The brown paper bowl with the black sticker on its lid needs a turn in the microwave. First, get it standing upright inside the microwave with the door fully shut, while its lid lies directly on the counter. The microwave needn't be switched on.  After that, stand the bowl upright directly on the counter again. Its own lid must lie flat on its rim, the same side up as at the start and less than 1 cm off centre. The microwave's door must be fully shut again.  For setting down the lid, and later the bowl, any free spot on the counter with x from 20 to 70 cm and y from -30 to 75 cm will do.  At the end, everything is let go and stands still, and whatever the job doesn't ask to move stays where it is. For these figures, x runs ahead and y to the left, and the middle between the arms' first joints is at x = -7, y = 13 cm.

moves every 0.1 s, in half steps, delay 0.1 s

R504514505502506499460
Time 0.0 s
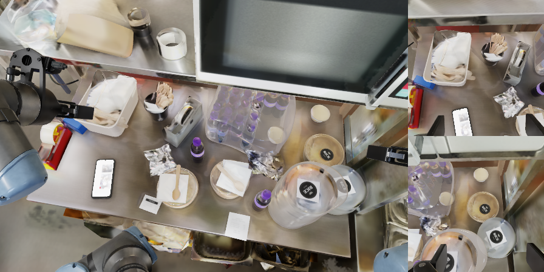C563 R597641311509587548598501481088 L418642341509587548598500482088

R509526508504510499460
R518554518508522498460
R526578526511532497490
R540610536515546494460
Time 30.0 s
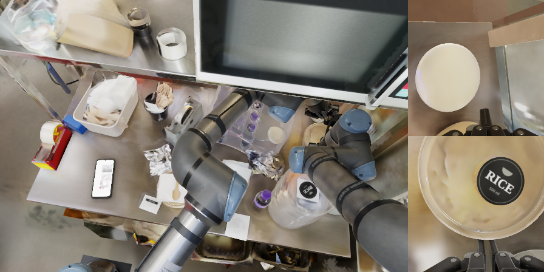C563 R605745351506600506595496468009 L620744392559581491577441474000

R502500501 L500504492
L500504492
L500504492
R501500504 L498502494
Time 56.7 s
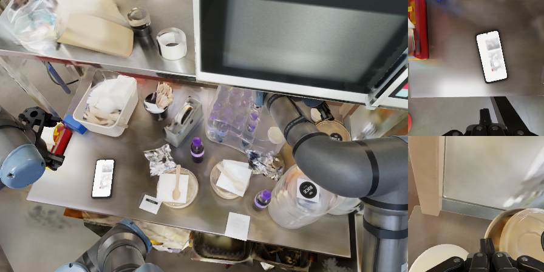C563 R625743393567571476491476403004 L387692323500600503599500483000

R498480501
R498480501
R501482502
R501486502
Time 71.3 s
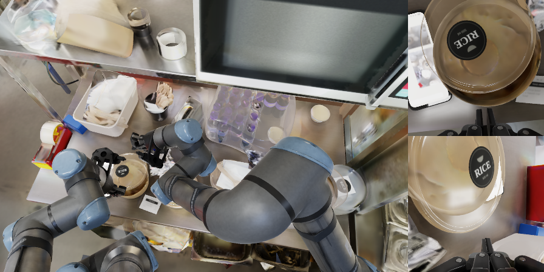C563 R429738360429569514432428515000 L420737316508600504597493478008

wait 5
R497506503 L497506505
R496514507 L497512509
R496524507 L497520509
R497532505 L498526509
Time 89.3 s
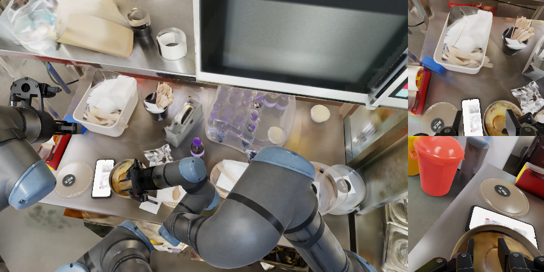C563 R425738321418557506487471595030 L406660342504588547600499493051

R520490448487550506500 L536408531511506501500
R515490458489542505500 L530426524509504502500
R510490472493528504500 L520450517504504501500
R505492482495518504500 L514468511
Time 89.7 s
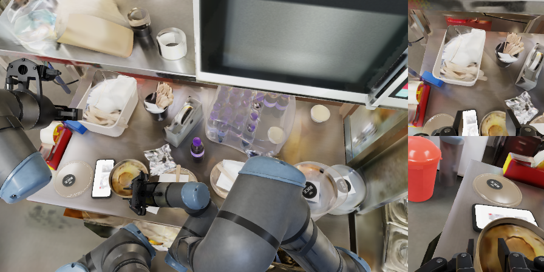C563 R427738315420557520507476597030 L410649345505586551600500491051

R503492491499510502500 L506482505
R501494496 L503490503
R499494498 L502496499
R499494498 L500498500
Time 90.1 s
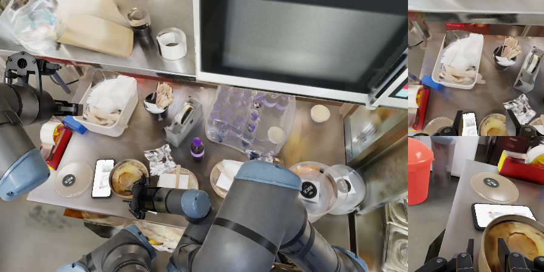C563 R428737314421556523512477597030 L411647346505586551599500490051

R498494499
R498496499
R500498500
R500498500
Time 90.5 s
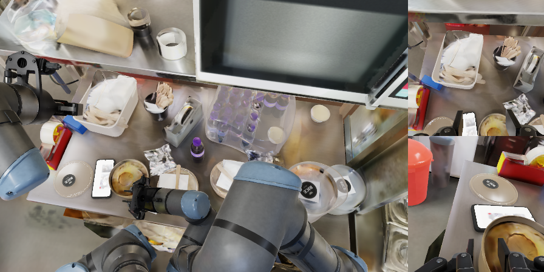C563 R428737314420556523512477597030 L411647346505586551599500490051

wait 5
R491512505
R482522510
R476528511
R474536512
R476534509
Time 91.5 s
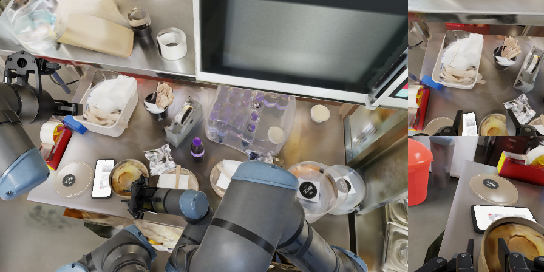C563 R426739315420556523512477597030 L411647346505586551599500490051

R479532508
R483530505
R485526505
R488520502
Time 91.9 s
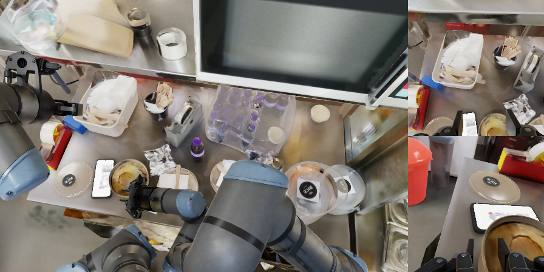C563 R424742316420556523512477597030 L411647346505586551599500490051

R492514500
R496508499498500501470
R498506499498500501470
R498504499498500501470
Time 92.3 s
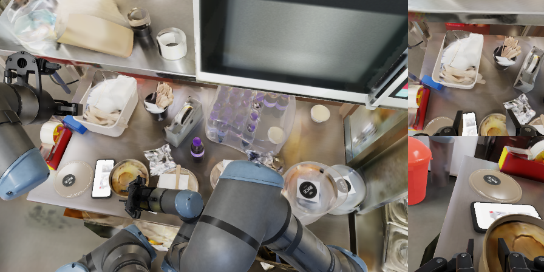C563 R423744316420556523512477597030 L411647346505586551599500490051

hold
R500500500500500500485
hold
hold
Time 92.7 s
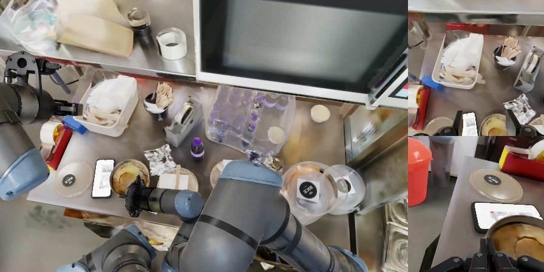C563 R422744316420556523512478597004 L411647346505586551599500490051

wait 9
R500488500
R500476500
R502458499
R502440499
R510418499 L529490493508504498500
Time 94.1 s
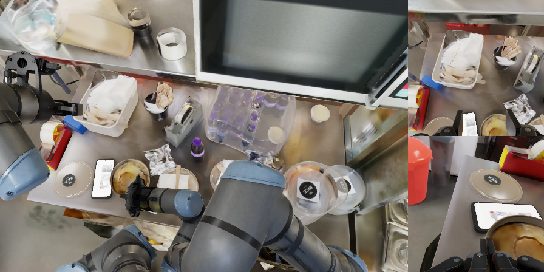C563 R423741316421556523512478597004 L411647346505586551599500490051

R518402499502500501497 L556482485513508496500
R537386497 L603468473524514491500
R551376497 L641456462532520488500
R582376496502508501497 L674446454540526486500
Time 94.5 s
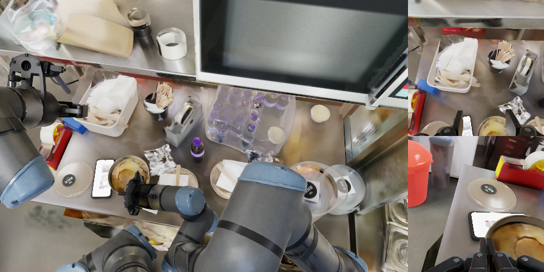C563 R426730316421556523512477597004 L419645344509582556599499486051

R609382495501512502497 L695438448545530482500
R634390493501518502497 L708434442549532481500
R653400494501522502497 L714432440549534481500
R665406494501526502496 L717432437551534481500
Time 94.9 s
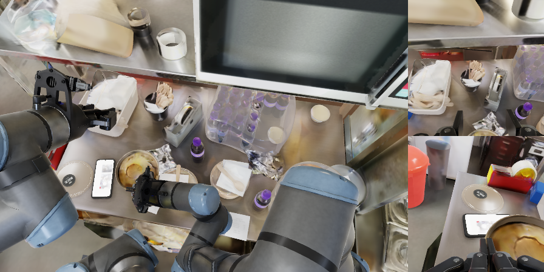C563 R439717315422556527516477596004 L442637338522569569596496474051

R674412496501528502497 L719430437551534481500
R679422499501532502496 L720430434551534481500
R684430501501536502496 L720428434551534481500
R687440505501540502497 L723430437548530479500
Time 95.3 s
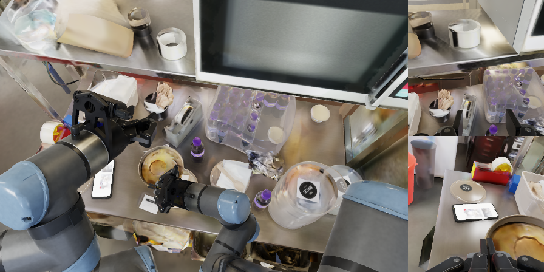C563 R460707314425556536528477593004 L469629331536552577591497459051

R690450508501544502497 L725434441544528481500
R691458512501548502497 L726440447540522482500
R694464513500550500497 L728446453535518483500
R684468514500548500496 L727454463529510485500
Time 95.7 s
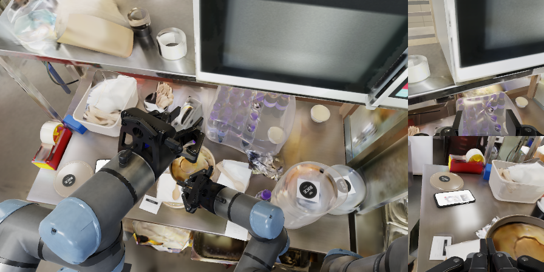C563 R482701315433556549544477587004 L495621325548535580586499449051

R675472512500546500496 L725458470524504489500
R650476512501540502496 L724466481518498490500
R628480510501536502497 L724472487514492492500
R590484507501524502497 L724478494510490493500
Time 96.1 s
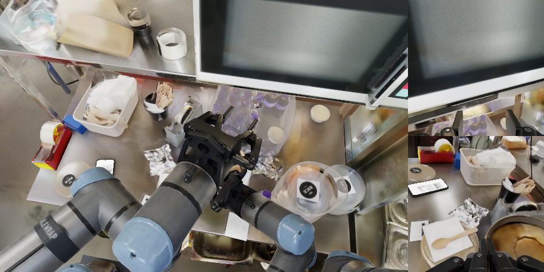C563 R502698317444556560559477577004 L521616323550525583585501448051

R557490504501516502497 L722480496509488495500
R532492503501510502497 L723482498507486496500
R515494502 L721482501507486496500
R507496502 L713484501505486496500
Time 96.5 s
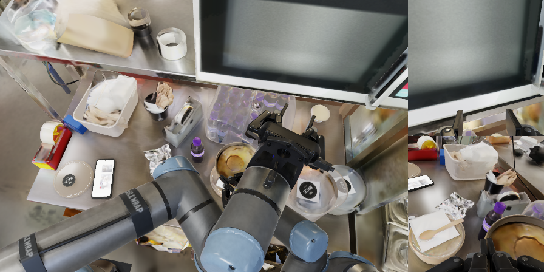C563 R509697317447556564564477573004 L548613323547521586588501452051

R502496501 L705484501505486496500
L671488501505488496500
L642492501504490499500
L598496500504494499500
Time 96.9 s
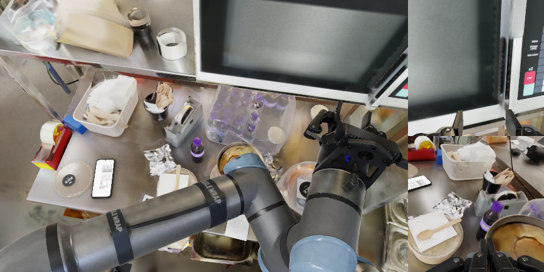C563 R510697317448556565565477572004 L571610323542518589590500457051

L561498501
L534500500
L516502499
L508502500
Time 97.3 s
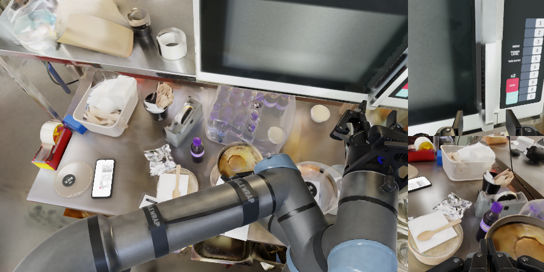C563 R510697317448555565565477572004 L578610323541517590591500458051

L504502501
L502502499
hold
hold
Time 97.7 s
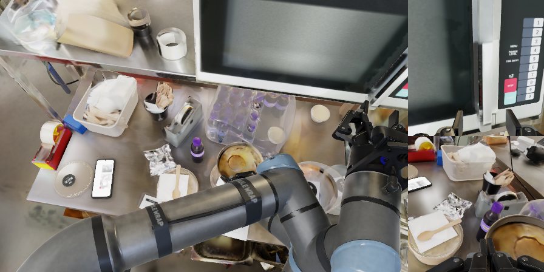C563 R509697317448556565565477572004 L578610323541517590591501458051

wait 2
L507500517
L515498531
L526496551
L534494565
L533494563
L530494558
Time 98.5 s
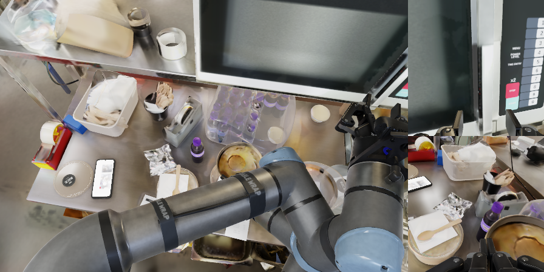C563 R509697317448556565565477572004 L581610329541517590591500458051

L521496542498500501460
L514498527498500501460
L508498514498500501460
L504500507
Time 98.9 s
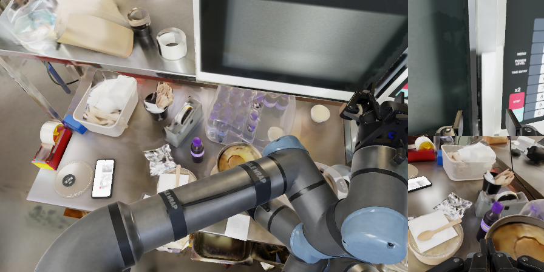C563 R509697317448556565565477572004 L584609334541518590591501458038

L501500504499500498463
L501500502499500498477
L499500504500500500480
L499500504500500500480
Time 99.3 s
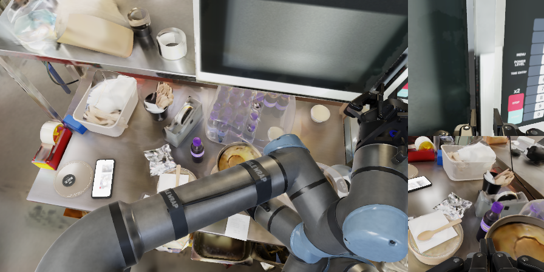C563 R509697317448556565565477572004 L584609334541518589591500458021

L499500504500500500480
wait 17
L496500495
L494500487
L489500470500502500490
L484500453500504500490
L472500429500506500490
L464500408500508500490
L450500390500510500490
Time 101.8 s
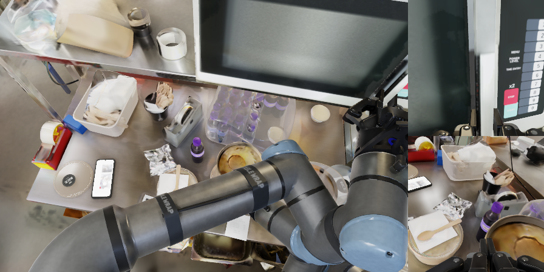C563 R509697317448556565565477572004 L582609327543518589590500456021

L439500374500510500490
L427500367500512500490
L419500363500512500490
L410500366500512500490
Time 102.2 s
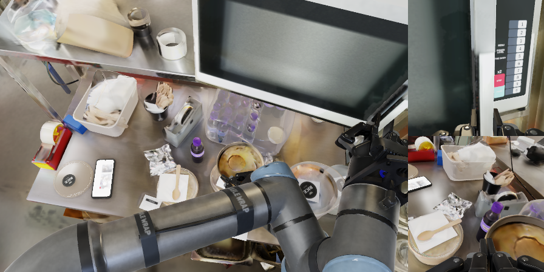C563 R509697317448556565565477572004 L575609312547518586588500452020

L404498368500512500490
L395498373501512498490
L390498376501512498490
L383498382501512498490
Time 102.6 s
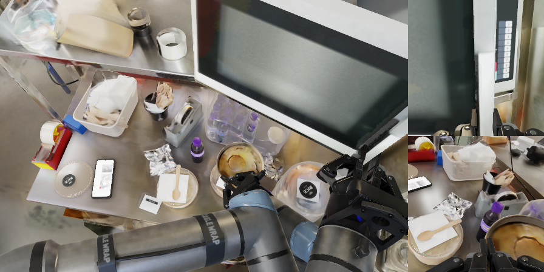C563 R509697317448556565565477572004 L564609297552518584585500448019

L378498386499514498490
L372498394500514500490
L368498400500514500490
L362498408500512500490
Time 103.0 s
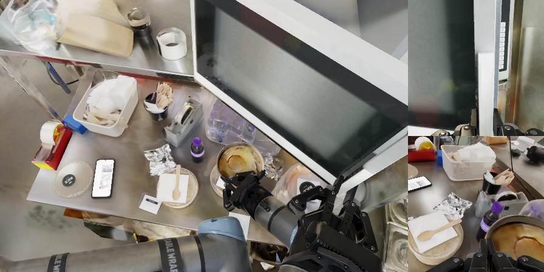C563 R509697317448556565565477572004 L550609283556518581582500443020

L357498413500512500490
L351498421499512498490
L349498428499512498490
R510486499502502499496 L345498436499512498490
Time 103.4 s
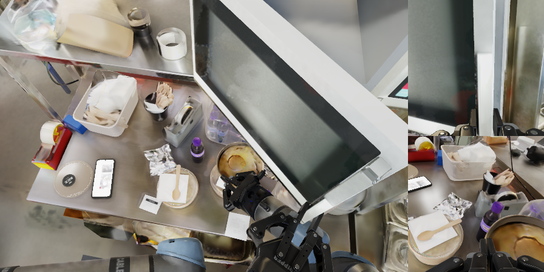C563 R509697317448556565565477572004 L534609273560518578579500438021

R520474498502506499496 L341498443499512498490
R540448494502512501496 L340498452499512498490
R556426492502516501496 L337498459501514498490
R570394490503522503496 L338498469501514498490
